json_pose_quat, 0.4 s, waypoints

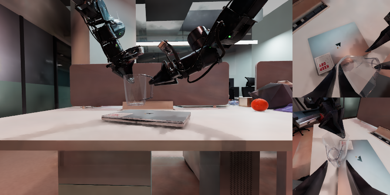R 392 -31 144, 33 86 -39, 93 -37 -2, 44. L 446 56 158, 40 -43 -81, -73 -69 0, 7. Camera -41 -7 105, 100 2 -2, 2 -100 -1
{"right": {"position": [0.392, -0.031, 0.144], "rotation": [0.317, -0.695, -0.462, -0.451], "gripper": 0.044}, "left": {"position": [0.446, 0.056, 0.158], "rotation": [0.126, 0.872, -0.376, 0.285], "gripper": 0.007}}

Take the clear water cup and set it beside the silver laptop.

{"right": {"position": [0.360, -0.096, 0.168], "rotation": [0.277, -0.728, -0.398, -0.483]}, "left": {"position": [0.482, 0.111, 0.159], "rotation": [0.092, 0.908, -0.277, 0.300], "gripper": 0.000}}
